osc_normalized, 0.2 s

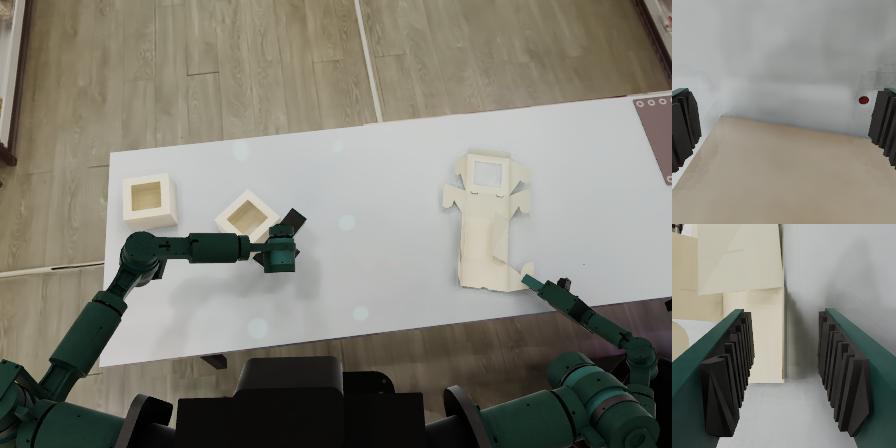R 345 -544 51, 67 47 -58, -17 -66 -73, 30. L 465 94 43, 26 11 -96, -78 62 -14, 80. Camera -43 -43 1385, 39 -1 -92, -2 -100 0

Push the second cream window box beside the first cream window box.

[0.005, 0.010, -0.009, 0.000, 0.000, 0.000, 0.30, 0.000, 0.000, 0.000, 0.000, 0.000, 0.000, -1.00]
